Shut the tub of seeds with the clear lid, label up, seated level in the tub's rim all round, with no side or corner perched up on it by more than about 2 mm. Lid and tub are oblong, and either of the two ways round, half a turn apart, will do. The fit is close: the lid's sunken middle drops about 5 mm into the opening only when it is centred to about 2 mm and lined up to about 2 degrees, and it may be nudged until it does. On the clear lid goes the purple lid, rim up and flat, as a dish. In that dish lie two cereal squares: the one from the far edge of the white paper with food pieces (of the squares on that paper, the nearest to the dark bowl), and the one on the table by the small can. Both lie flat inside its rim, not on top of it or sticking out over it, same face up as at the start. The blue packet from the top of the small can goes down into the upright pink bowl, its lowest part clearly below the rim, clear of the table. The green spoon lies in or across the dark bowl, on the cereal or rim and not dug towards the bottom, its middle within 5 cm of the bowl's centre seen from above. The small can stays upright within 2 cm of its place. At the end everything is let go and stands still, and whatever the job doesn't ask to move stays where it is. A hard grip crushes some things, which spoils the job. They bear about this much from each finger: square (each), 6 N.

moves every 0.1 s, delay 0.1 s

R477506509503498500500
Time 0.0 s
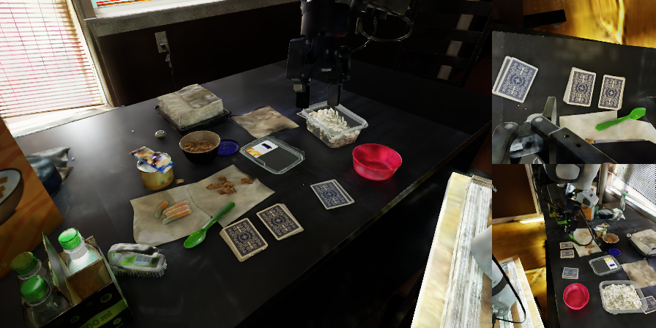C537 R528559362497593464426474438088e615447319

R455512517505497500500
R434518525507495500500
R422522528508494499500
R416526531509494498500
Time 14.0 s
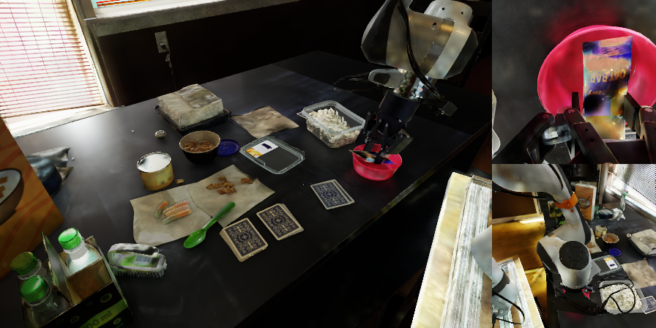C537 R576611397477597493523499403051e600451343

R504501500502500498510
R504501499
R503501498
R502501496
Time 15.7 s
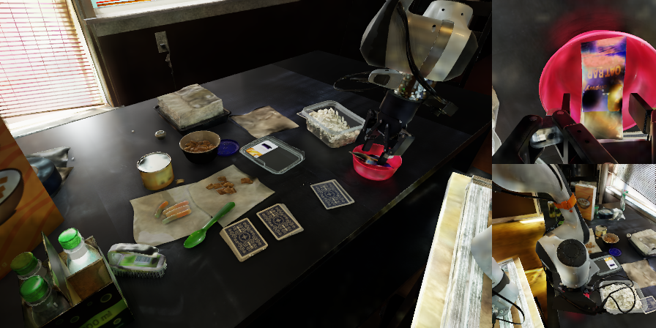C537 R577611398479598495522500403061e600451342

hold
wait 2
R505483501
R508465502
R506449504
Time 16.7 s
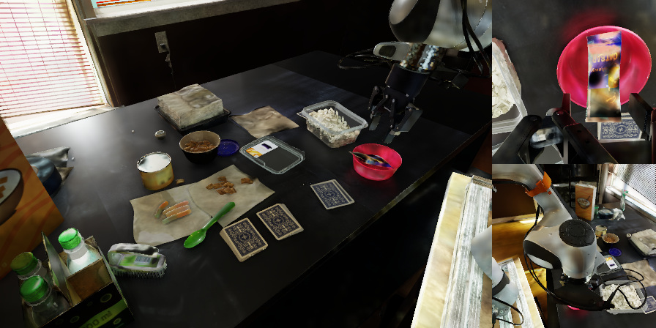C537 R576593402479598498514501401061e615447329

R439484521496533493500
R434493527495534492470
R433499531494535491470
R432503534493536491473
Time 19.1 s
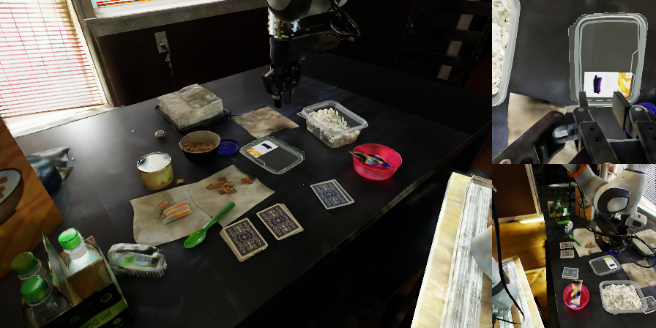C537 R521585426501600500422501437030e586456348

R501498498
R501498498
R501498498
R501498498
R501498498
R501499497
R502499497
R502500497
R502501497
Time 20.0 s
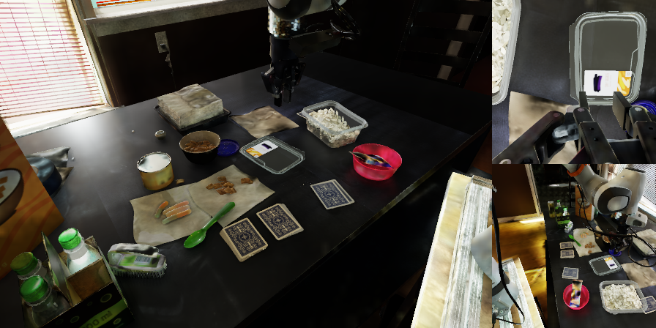C537 R521584426500600500422500437030e586456347

R501501498
hold
hold
hold
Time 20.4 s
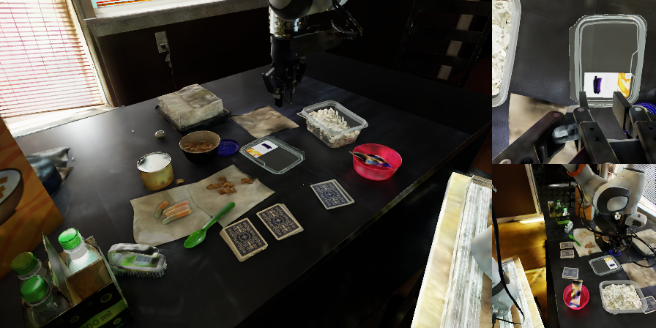C537 R522584426501600500422500437030e586456347

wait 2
R492511494
R484522488
R477532483
R473540481
R471545482500500501500
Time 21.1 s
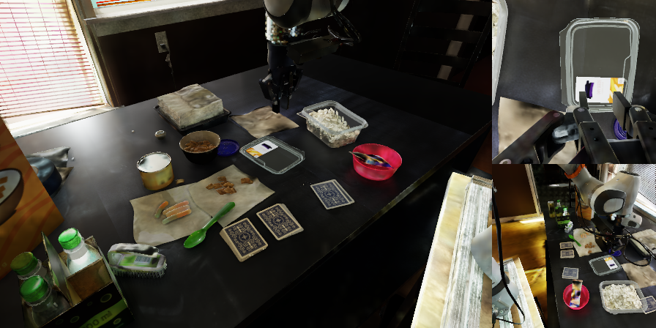C537 R518589420501600500423500436030e584457348

R471546484
R471546485
R471545486
R470544486
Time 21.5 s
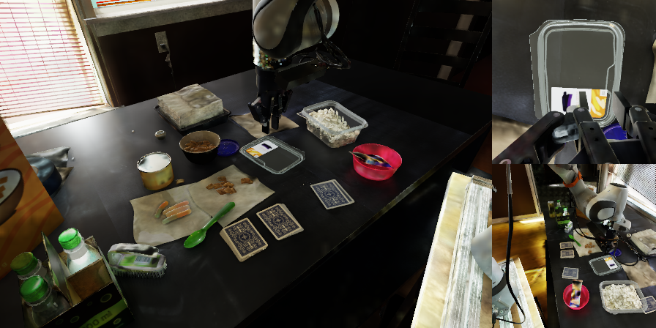C537 R511601413501600500425500434030e577461350

R471541488
R475533494500502501500
R480531500
R485529504
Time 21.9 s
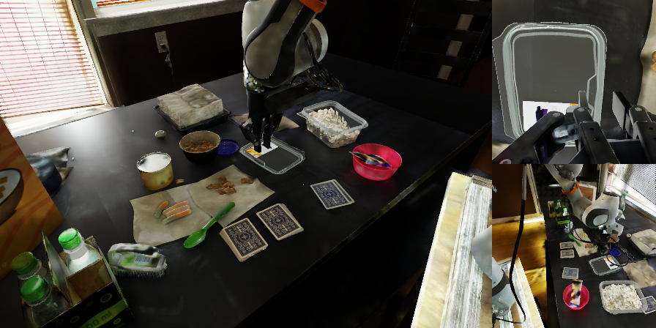C537 R506610408501600500425501434030e571465352

R488528506
R489524507
R490522506500503501500
R490519506500503501500
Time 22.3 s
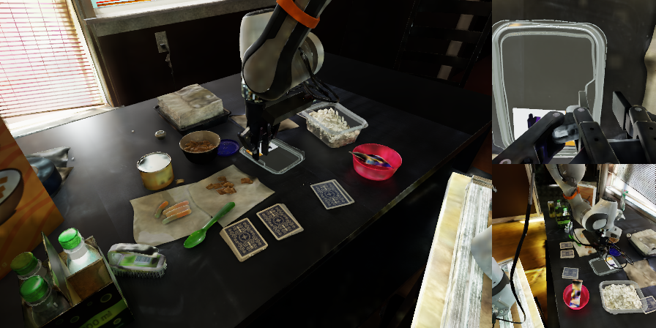C537 R505615408501600500425501433030e569468353

R490518506500503501500
R490516506500503501500
R490517506500503501500
R490517505500503501500
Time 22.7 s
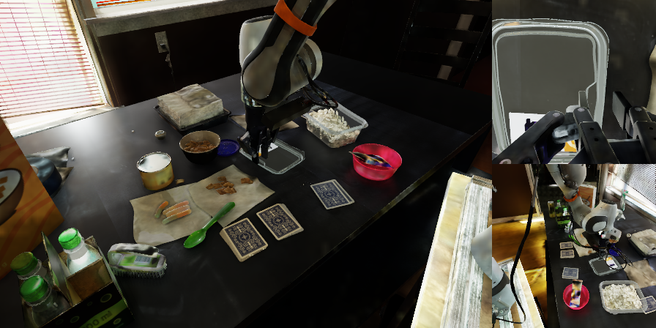C537 R505618408501600500425501434030e567470354

R491517505
R491514505
R491512505
R491510506500503502500
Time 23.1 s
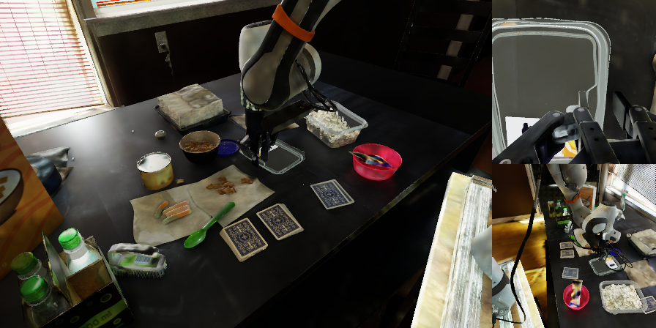C537 R505620408502600500425501434030e566471355

R491508506500503502500
R492508505
R492508505
R493508504
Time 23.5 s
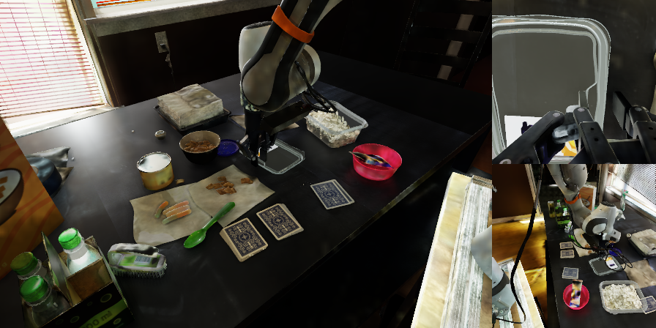C537 R504620409501600501425501434030e566472355

R495507503
R497504502
R499504500
R500504499
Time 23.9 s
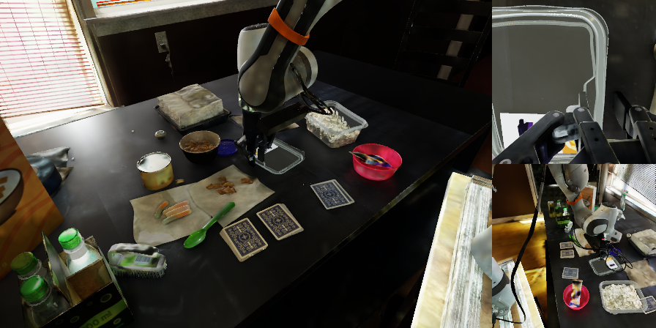C537 R502621410500600501423500436030e565473356

R501504499
R501503499
R501503499
R501503499
R501503499
R501503499
R501503499
R501503499
R501503499499499499470
R501503499499499499470
R501503498499499499474
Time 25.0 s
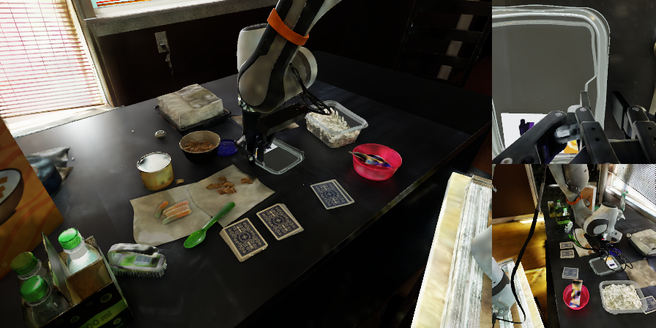C537 R502621411499600501423500436018e565473356

R503504497499499499482
R506504498499500499491
R506504499499500499493
R506504499499500499493
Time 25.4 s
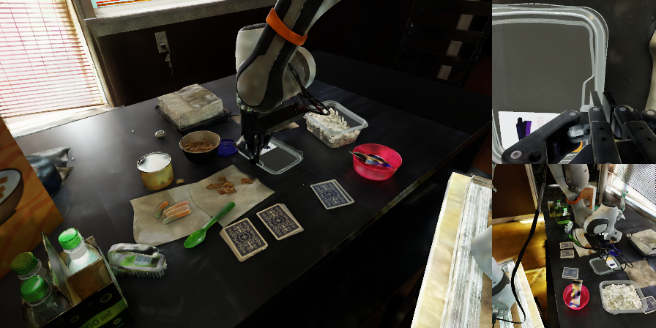C537 R501621410499600500423500436007e565472356

R506504499499500499493
R506504499
R506504499
R506504499
R506504499
R506484499
R506465499
R507445500
R509427500
R520419506500501499494
R533419511500502499494
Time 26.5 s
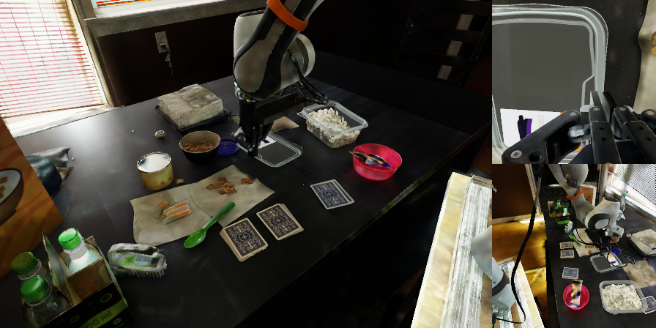C537 R500610411499600500423499436007e569468353

R554437521500506498494
R571456527499509498494
R582475532499510498494
R584486533499510498494
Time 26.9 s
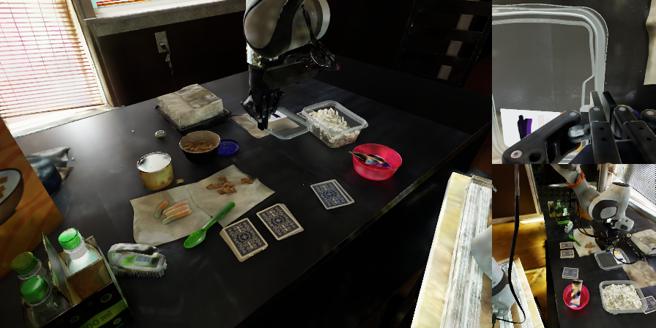C537 R513597421499600501417500444007e578461351

R582490532499510499494
R577490530499510500494
R568489527500509501494
R561488524500508501494
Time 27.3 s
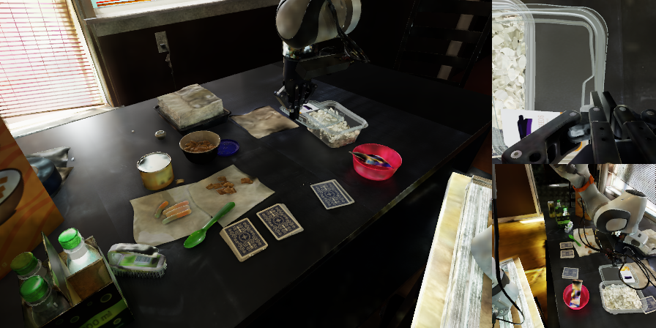C537 R536598434501600500411501455007e584460354

R548487517500505502494
R538487511500504502494
R524487503
R514487497
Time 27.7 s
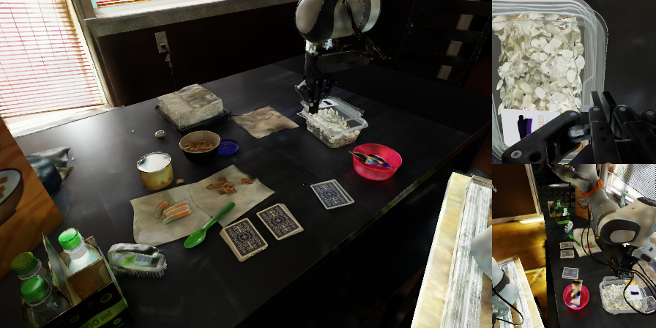C537 R548598441501600500408501461007e587460356

R507487493
R505487492
R505487493
R504489494
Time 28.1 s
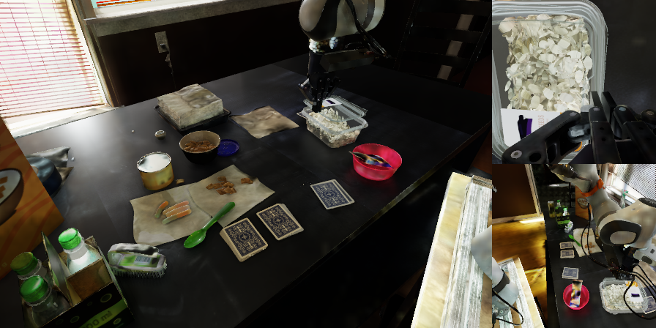C537 R549597440500600500408500461007e588459355

R503493496
R502497497
hold
R500502501
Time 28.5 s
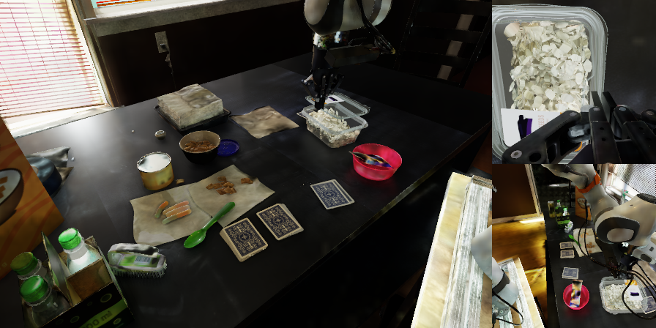C537 R550594439499600500408499460007e590457353

R499503502
R499502502
R499502502
R499502502
R499502502
R499502502
R499502503
R499502503
R498501503
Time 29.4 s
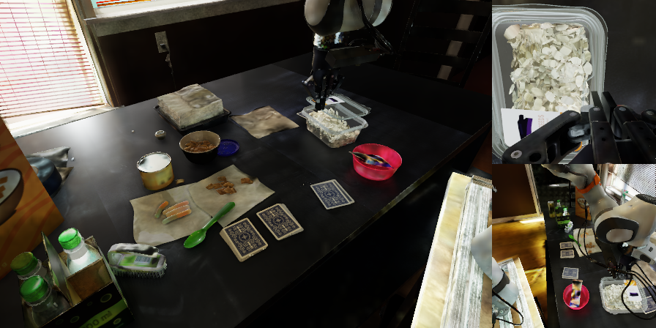C537 R550595438500600500408500460007e590457353

R498500503
R499500502
hold
hold
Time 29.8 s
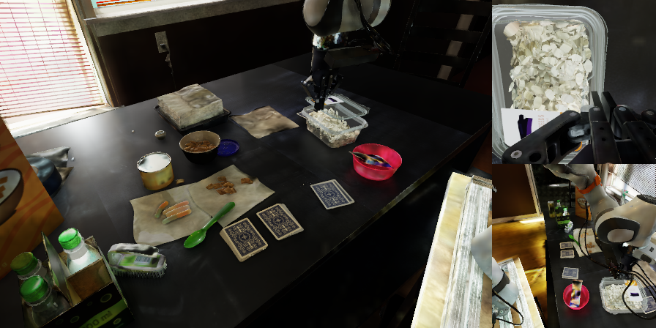C537 R550595439500600500408500460007e589458354

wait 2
R500505499
R499510499501499500494
R499514499
R498515500
R498512500
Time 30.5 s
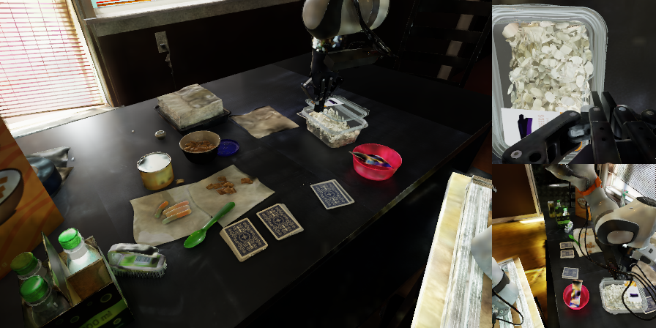C537 R550598439501600500408500460007e588459355

R498511500
R498509501
R498507501
R498507501
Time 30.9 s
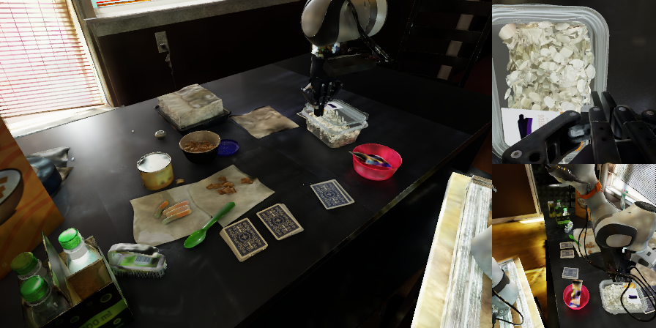C537 R550601439501600500408501460007e587460356

R498508501
R497506501
R497504500
R497503500
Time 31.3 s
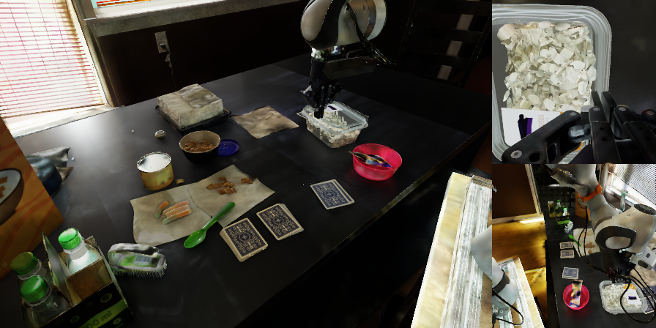C537 R550602439501600500408501460007e586461357

R497501500
R497501500
R497501500
R498501500
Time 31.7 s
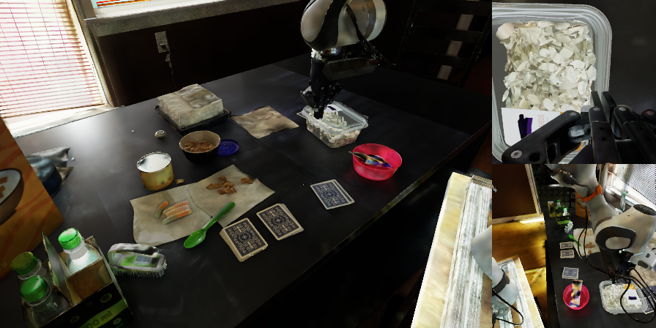C537 R550602439501600500408501460007e586461357

hold
hold
R502500499
R502500499
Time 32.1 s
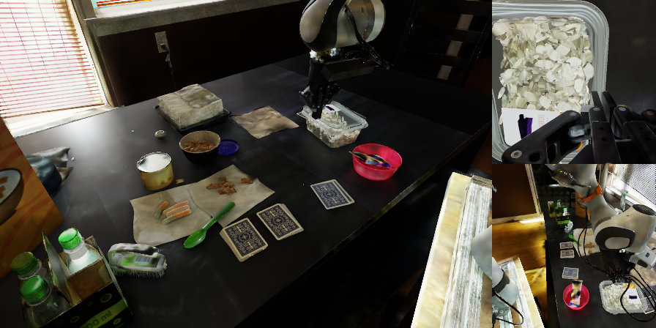C537 R549602439500600501409500459007e586461357

R502500498
R502500498
R501500498
R501499498
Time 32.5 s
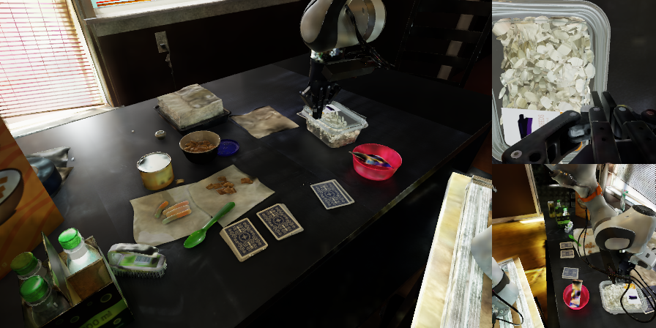C537 R549603440500600501409500459007e586461357

R501499498
R501499498500499500516
R501499498500499500516
R501499499500499500515
R500498500500500500506
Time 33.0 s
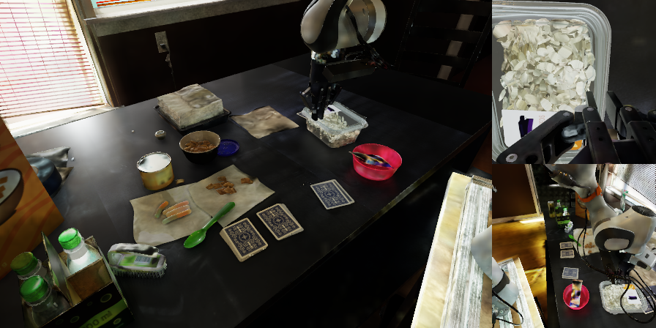C537 R550603439500600501409500459023e586461357

R499497501
R499497501
R499497501
R499498501
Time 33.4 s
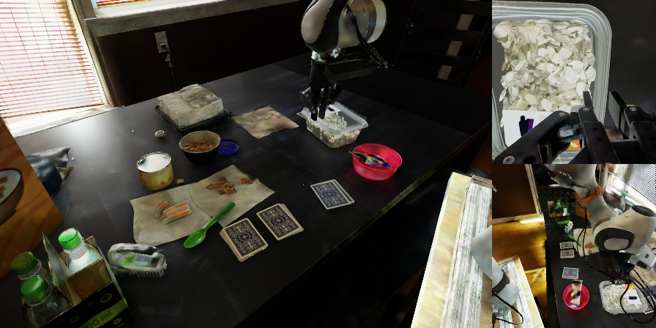C537 R549603439500600501409500459023e586461357

hold
hold
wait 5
R497483499
R494465497500501500500
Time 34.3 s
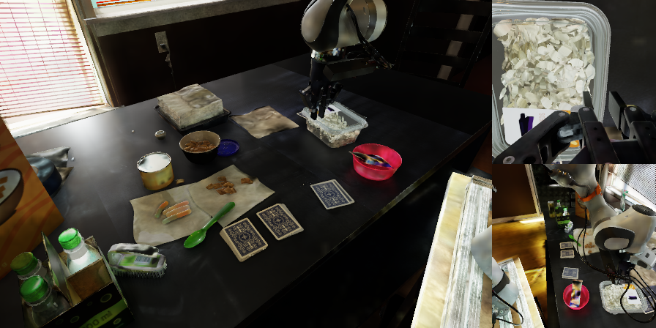C537 R549602439500600501409500459023e587460356

R473464492500515500500
R454468487500528500500
R437481481500538499500
R428493480500542498500
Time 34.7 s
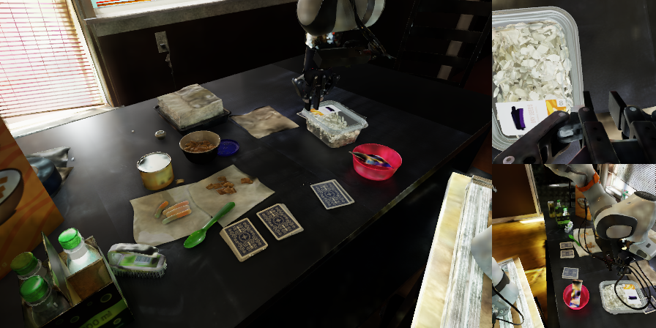C537 R539592436497600500402497478023e587458352

R426501481500545497500
R427505485499546496500
R428507489499547496500
R427507491500547497500
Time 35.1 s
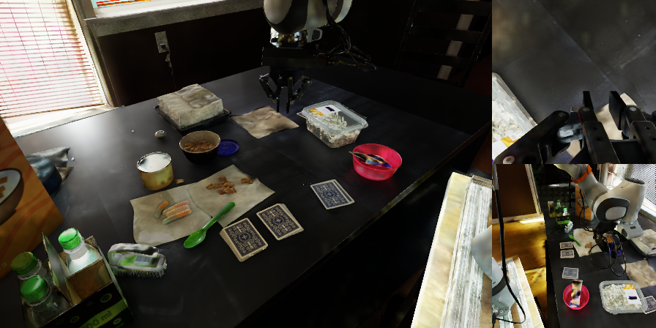C537 R516591427498600500403498523023e579460349

R425508492500547497500
R423508490500547498500
R431514492500541498500
R439520495500536498500
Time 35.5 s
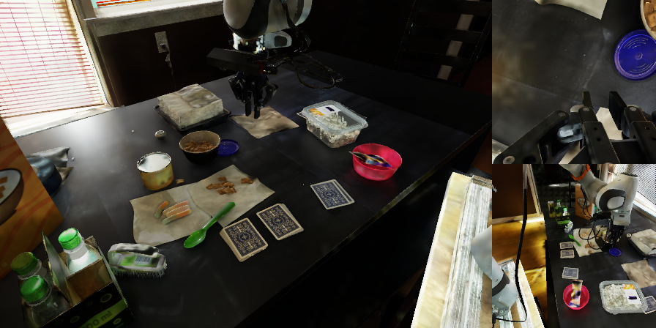C537 R495591422498600500422499563023e569465348

R460528501500524498500
R477534506500515498500
R490528508500508498500
R495519509501505498500
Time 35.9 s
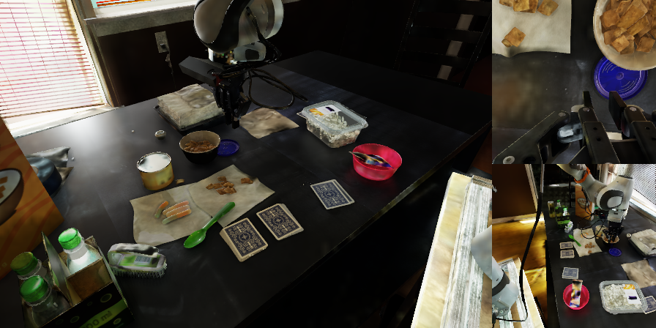C537 R487598420500600499435501576023e561471348

R494509508501503499500
R493504506
R494503505
R495504504
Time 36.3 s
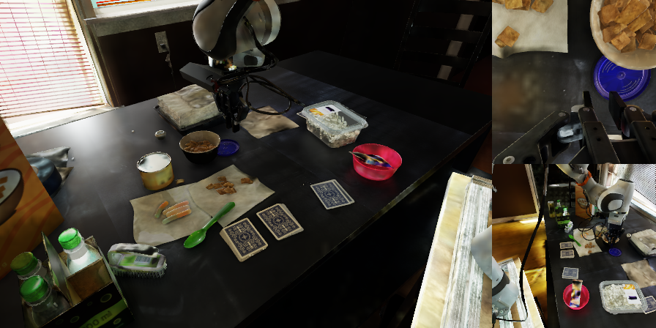C537 R486599421500600499436501577023e559473349

R496505503
R497505501
R498503500
hold
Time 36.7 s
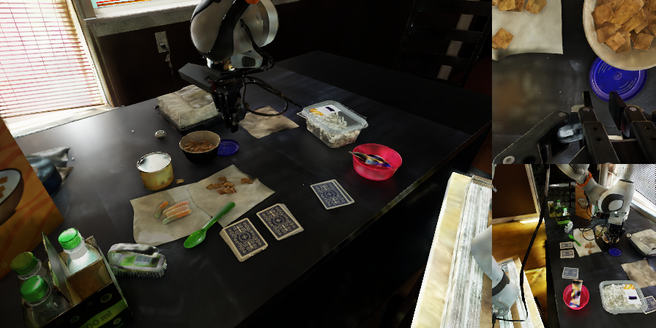C537 R485600422500600500437500578023e558474349

hold
R501498500
R502498500
R501499499
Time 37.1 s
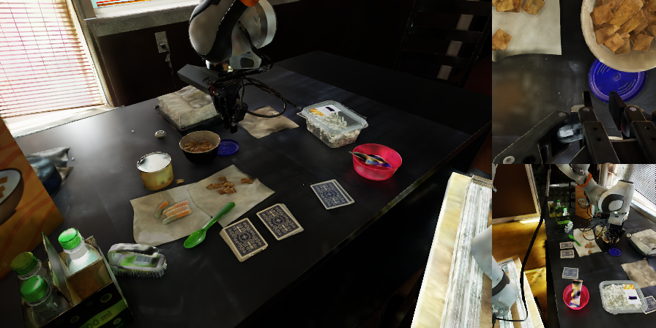C537 R485600422501600500437500578023e558475349

R501499498
R501499498
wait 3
R503514501500494501500
R505528502500489501500
R505530503500489501500
R504536505500489501500
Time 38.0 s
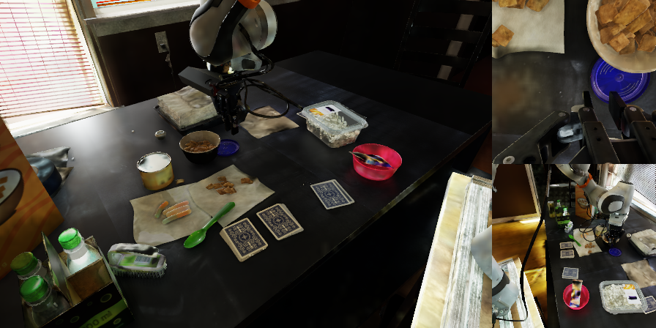C537 R486604422502600499433502574023e557476350

R503536507501489502500
R501533507501489502500
R500527507501491502500
R498523506501494502500
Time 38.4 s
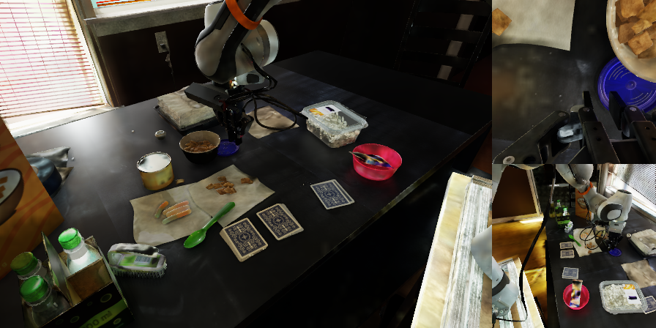C537 R488613422502600499427502568023e555480352

R496519505501496503500
R495516505501497503500
R495515505500498503500
R495514505500498502500
